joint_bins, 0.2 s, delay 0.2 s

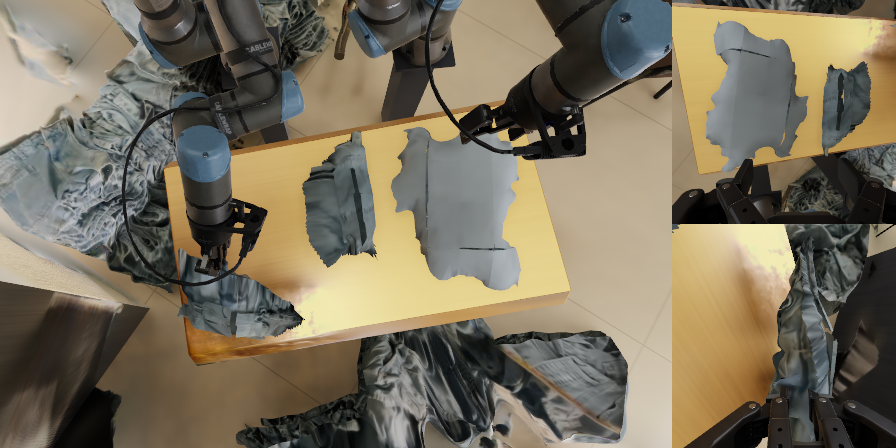R joints -75 -89 -121 -33 72 -61, 576 -297 778, 51 -16 -85, 81 -26 53, 19. L joints -67 -78 -92 -105 80 21, 418 211 942, 0 -21 -98, 4 -98 21, 87. Camera 666 -75 1666, -17 2 -98, 11 99 0

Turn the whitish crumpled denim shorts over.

129 129 125 131 126 128 1 128 128 128 128 128 128 254
